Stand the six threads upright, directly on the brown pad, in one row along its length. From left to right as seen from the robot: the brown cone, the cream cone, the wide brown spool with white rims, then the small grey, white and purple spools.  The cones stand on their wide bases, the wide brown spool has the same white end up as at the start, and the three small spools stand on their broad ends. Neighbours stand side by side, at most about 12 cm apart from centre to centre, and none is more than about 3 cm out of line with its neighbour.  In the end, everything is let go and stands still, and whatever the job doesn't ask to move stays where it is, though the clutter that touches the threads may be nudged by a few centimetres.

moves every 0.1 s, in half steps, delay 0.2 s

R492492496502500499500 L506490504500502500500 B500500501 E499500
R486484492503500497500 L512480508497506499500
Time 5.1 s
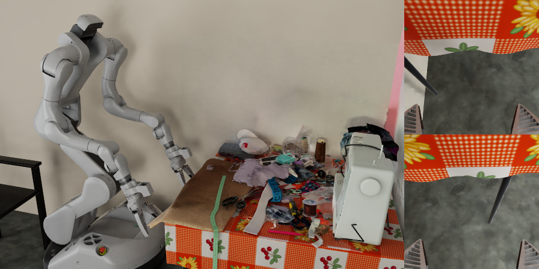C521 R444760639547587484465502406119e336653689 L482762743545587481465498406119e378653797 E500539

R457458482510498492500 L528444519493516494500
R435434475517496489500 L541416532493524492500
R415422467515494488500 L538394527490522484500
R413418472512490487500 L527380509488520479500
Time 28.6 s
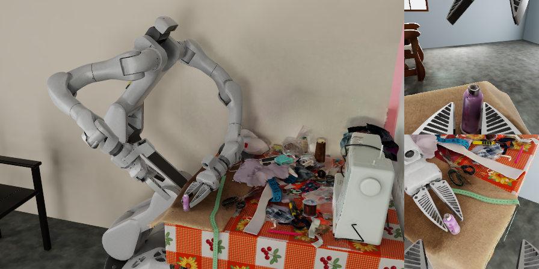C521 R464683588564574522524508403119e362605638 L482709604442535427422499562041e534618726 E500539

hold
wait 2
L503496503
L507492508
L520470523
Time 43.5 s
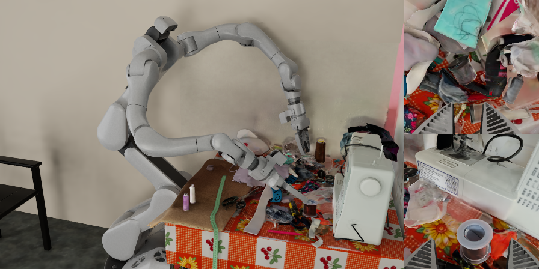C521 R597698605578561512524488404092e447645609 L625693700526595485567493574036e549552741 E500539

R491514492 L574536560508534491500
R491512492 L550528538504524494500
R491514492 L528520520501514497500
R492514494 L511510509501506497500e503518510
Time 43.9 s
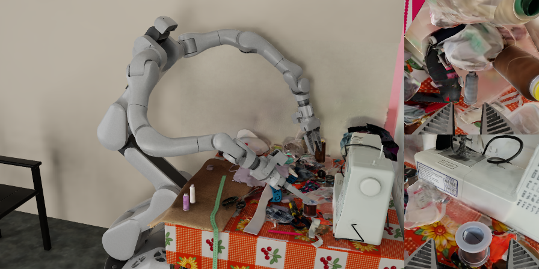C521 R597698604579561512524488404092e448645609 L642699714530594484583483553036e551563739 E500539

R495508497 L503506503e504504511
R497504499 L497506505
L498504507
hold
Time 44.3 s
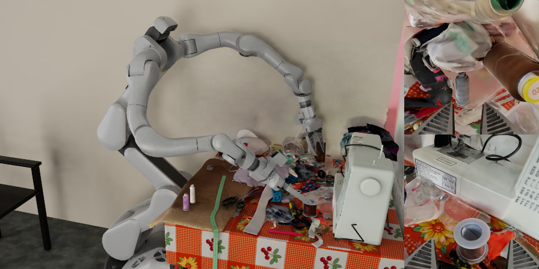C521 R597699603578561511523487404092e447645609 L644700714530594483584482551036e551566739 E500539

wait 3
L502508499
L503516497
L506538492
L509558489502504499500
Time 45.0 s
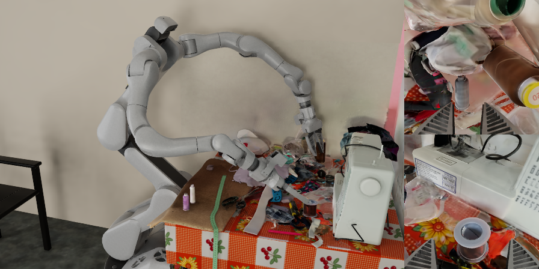C521 R597699603578561511523487404092e447645609 L644701715531594483584482551036e551568739 E500539

L503560491
L499552490
L498532492
L498518494
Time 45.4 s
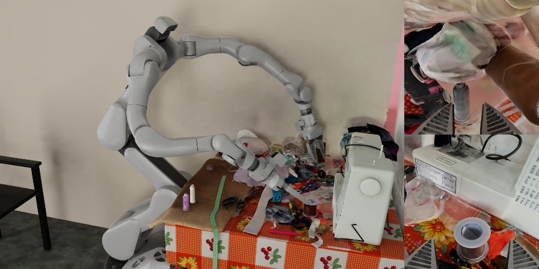C521 R597699603578561511523487404092e447645609 L645710714531594484584481550036e551578734 E500539

L506506498
L511502501
L507514502
L502526499
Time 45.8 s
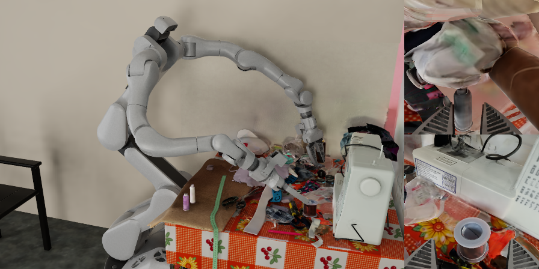C521 R597699603578561511523487404092e447645609 L646713714531594484585481550036e549584732 E500539

L497522499500500500495
L497512497500500500495
L499502496498500501492
L499500496498500501492
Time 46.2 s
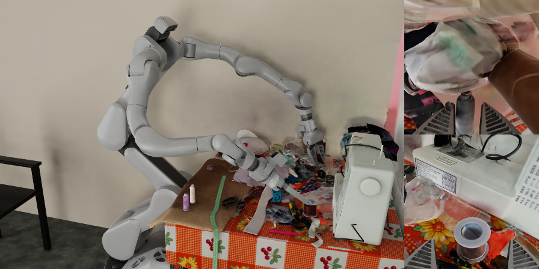C521 R597699603578561511523487404092e447645609 L647716715531594484584481550032e548590730 E500539

L501500496500500500492
L501500496500500500492
L499500498500500500495e503496503
L498500501500500500495e504494505
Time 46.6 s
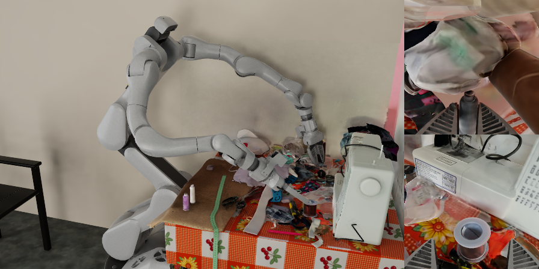C521 R597699603578561511523487404092e447645609 L647716714531594484585481550023e548591730 E500539

L501496504500500500506
L501490497
L501474496
L504456499
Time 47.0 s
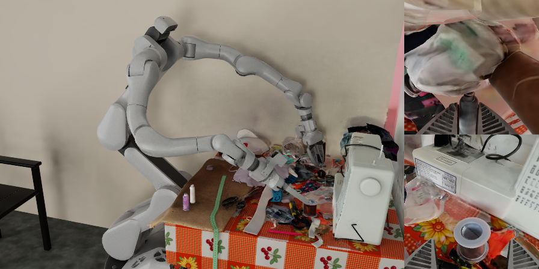C521 R597699603578561511523487404092e447645609 L646716714530594484585481550023e549587731 E500539

L508436498
L506428498
L506442498
L506460498
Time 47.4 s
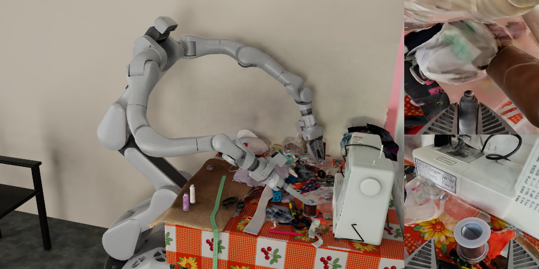C521 R597699603578561511523487404092e447645609 L645708714530594484585481549023e550578734 E500539

L504480499
L504492499
Le503498510
Le503498510
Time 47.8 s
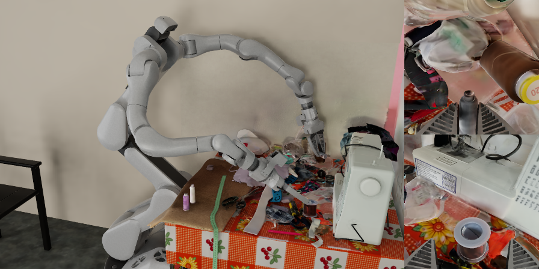C521 R597700603578561511523487404092e447645609 L646702714530594483585481550023e551571736 E500539

L501502508
L501502504
L501498496
hold
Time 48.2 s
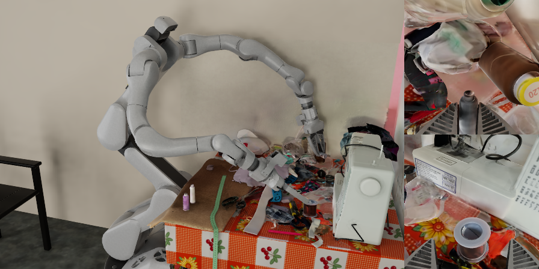C521 R597700603578561511523487404092e447645609 L646701715530594484585481550023e551570737 E500539

hold
hold
hold
hold
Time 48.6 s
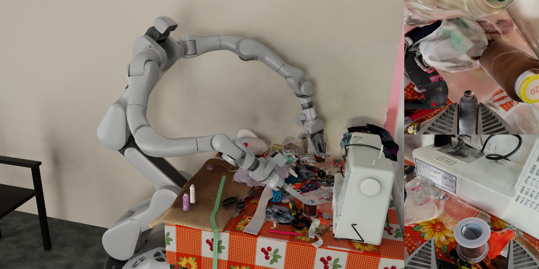C521 R597700603578561511523487404092e447645609 L646701714531594483585481550023e551570737 E500539

R504506501 L490496495499498504500
R509510501 L480492490496494508500
R523520501 L445478474491484518500
R538528500496498501500 L414466463486476528500
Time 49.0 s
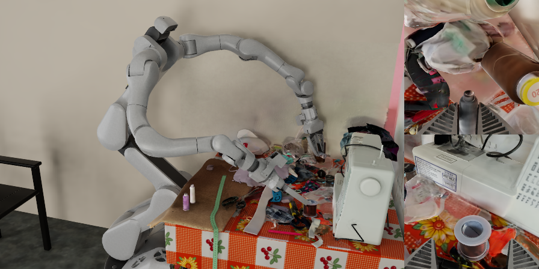C521 R596702604578562511523488404092e449645609 L644701714529594483584484551023e551568738 E500539

R544528500 L400458459485472532500
R546518500 L396460458486472534500
R539514502 L392464453486474536500
R533510504 L392468453486474536500
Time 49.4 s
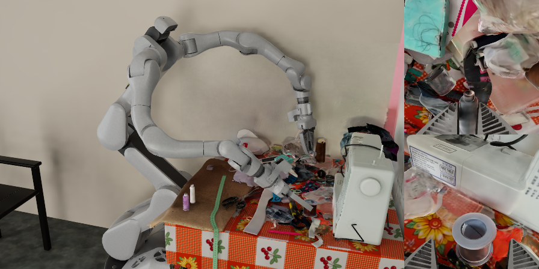C521 R603709604577563511524487404092e455645611 L624694705510597477574508567023e551560740 E500539

R524504503 L392474451486474536500
R517498501 L392478451489474537500
R510496499497500499495 L392484451489476537500e499498498
R506496500497500499495 L392488451490476535500
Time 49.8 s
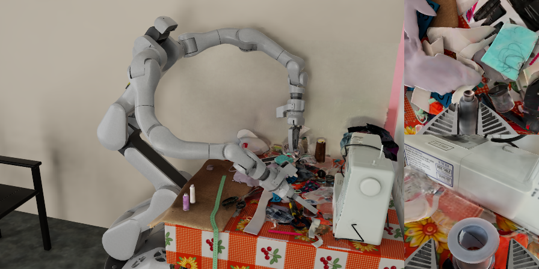C521 R607711605577563511524487404092e459645613 L604689695493595469557530576023e551557742 E500539

R504496501497500499492 L395490448492478534500
R504496501500498500492 L395490448491480537500
R503498501500498500492 L394496450493480536500
R504496499497500499492 L390502452493480536500
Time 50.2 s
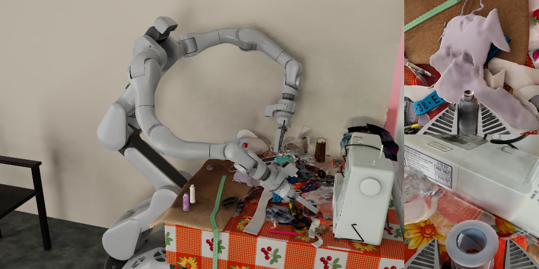C521 R607711605577562511524487404082e459645614 L582685683475588459533548581023e551557743 E500539

R504498499497500499492 L391504449493480538500
R500500500500500500492 L394508446495480537500
R498502501501500502492 L390512445497480537500
R500502500500500500492 L389514443496480539500
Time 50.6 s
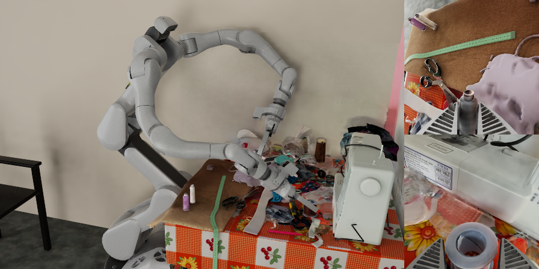C521 R608710605578562510524486404069e460644614 L560684672460576449506558581023e551561744 E500539

R497498499500500500495 L389518443498480539500
R497492499500500500495 L388522446500478540500
R491476499501500502506 L390522445500478540500
R486460496 L390526447501478542500
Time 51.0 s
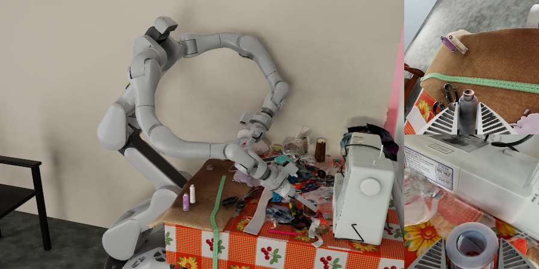C521 R608710605578562511524486404066e459644613 L535686658448560439474557578023e552569741 E500539

R479446494 L393530449503478543500
R475440495 L394534450505478542500
R480456496 L399536453508476544500
R485474499 L401536454510474545500
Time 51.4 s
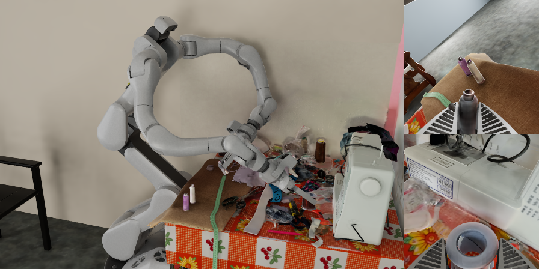C521 R605701604578562510524486404066e457644611 L517689647444546431449547572023e551579738 E500539

R492490501 L412536461512472544500e486574502
R496498499 L420536467514470544500e483570507
L441540479517470541500
L454542488518472536500
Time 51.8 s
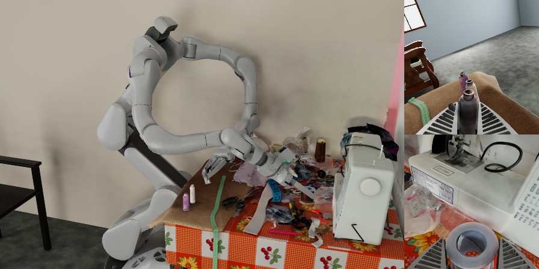C521 R604695604578562510524485404066e455643609 L498696637447532421422518560023e548595737 E500539

L473546494513484521500
L485550501507492508500
L498542501
L498532501
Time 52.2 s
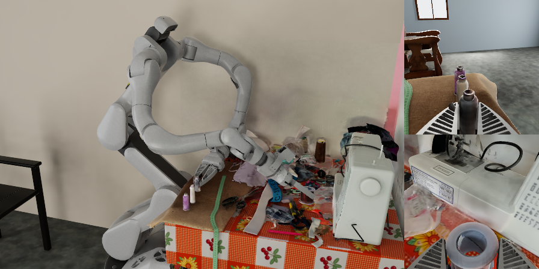C521 R603696604577562510524486404066e455643609 L492704635453531418413500550023e545604737 E500539

L499518498
L499510498
L500508500
L502506499
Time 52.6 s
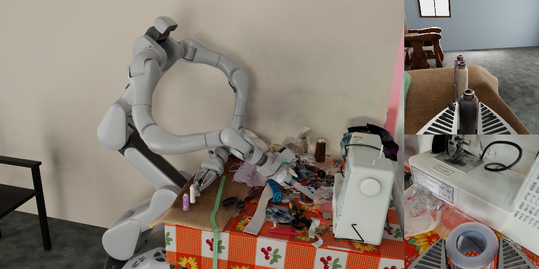C521 R603696604577563511524486404066e455643609 L492708635453531417413500549023e543608737 E500539

L502506499
L502504499
L503504501
L503504501
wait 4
L500502500500500500526
L500502500500500500526
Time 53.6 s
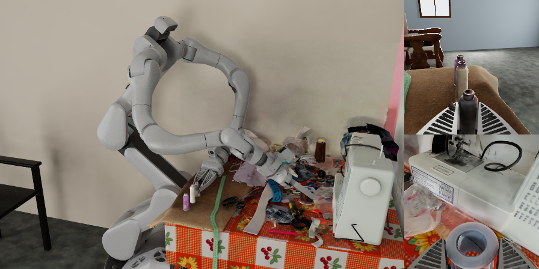C521 R603696604577563511524486404066e455643609 L492708635453531417413500549023e543608737 E500539

L498500501500502500515
hold
hold
hold
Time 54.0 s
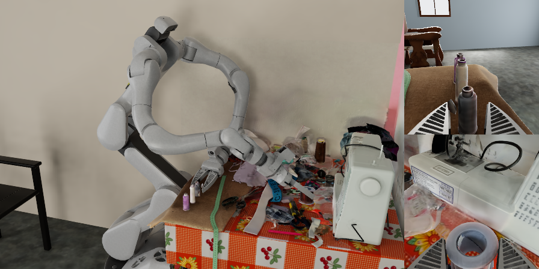C521 R603696604577563511524486404066e455643609 L492709635453532417413499549047e543609737 E500539

hold
L504494505
L506492511
L515470527
L522448541
R491494505500496500500 L537438543504500494500
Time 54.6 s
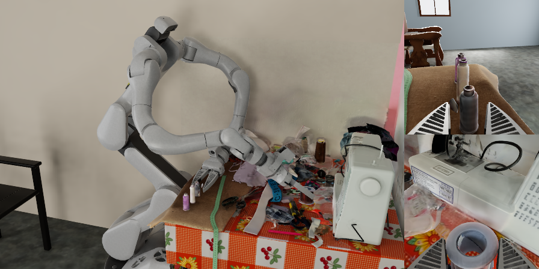C521 R603696604577563511524486404066e455643608 L493707638453532418413499550047e545604739 E500539

R480488511502492499500 L545436540511502490500
R445472526502480499500 L560454537521508481500
R417458542502470499500 L574474535529510472500e522358516
R398460548500464500500 L587480541532512469500e508358518
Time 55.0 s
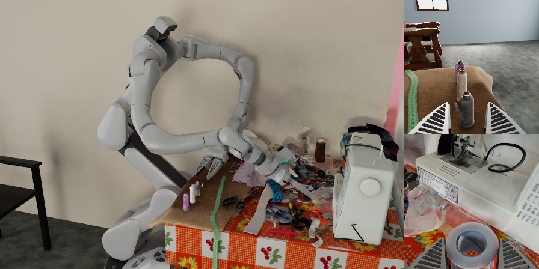C521 R598692607576562517531488406066e450641605 L500697648453542422414499552047e550586744 E500539

R389466553503460501500 L594480551532510469500
R383474555503460501500 L603480559532510469500
R381480555501462502500 L607480564533510471500
R377494561501462502500 L612478567530510469500e476402516
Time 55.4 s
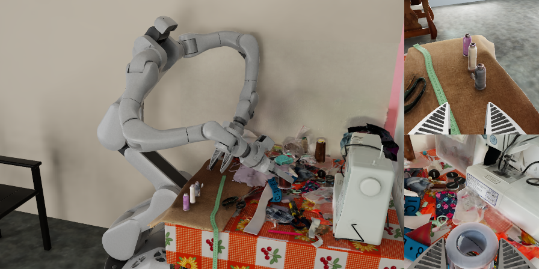C521 R580683617570561536552490415066e437636596 L515695657458565437418503558047e552563746 E500539

R377500561503460501500 L614478572530508469500e476418523
R373510562503462503500 L617478576529506472500
R373516562503464503500 L616478578527508474500
R370528565503464503500 L621478581526506475500e481454512
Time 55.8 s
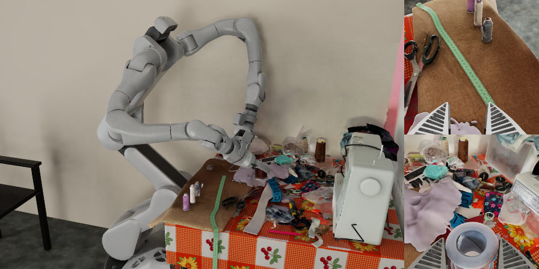C521 R553680629556561556575491435066e421627591 L539691674471586458424505564047e547543747 E500539

R373532562501464504500 L621478581525506473500e485466518
R374542558501466504500 L620478579524504476500
R377546556501468504500e458490512 L618478579524504476500
R379556554501470504500 L619480583524504476500
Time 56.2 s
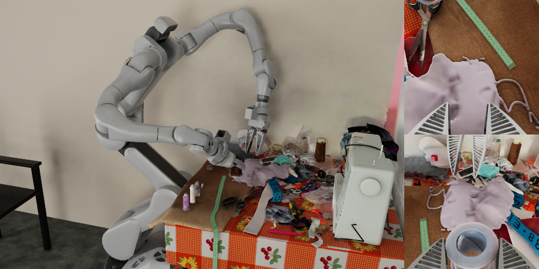C521 R531684641541560569588493453066e411623591 L560688689483595474427506569047e543535748 E500539

R383558553501472504500 L616480585524504477500e498494513
R395564547502480508500 L616480585524504477500e502502520
R410564540502486508500e479486500 L614484585520500479500
R446558522502492506500e494490496 L611486588522500478500
